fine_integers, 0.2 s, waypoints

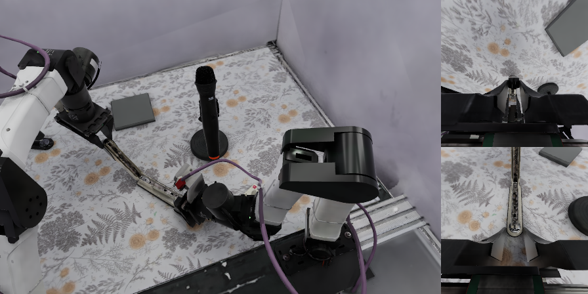R 221 -28 21, 72 60 -35, 64 -77 1, 41. L 401 117 135, 19 12 -97, 65 -76 4, 28. Camera -124 -19 729, 55 -19 -82, -34 -94 -1
22124,-2800,2091,-21718,-7892,-15063,4091,40092,11698,13474,-28857,-10718,-3442,2802

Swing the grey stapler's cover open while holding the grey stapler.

22035,-2680,2101,-21487,-7971,-14993,0,43804,14608,6474,-28505,-10474,-4062,2240
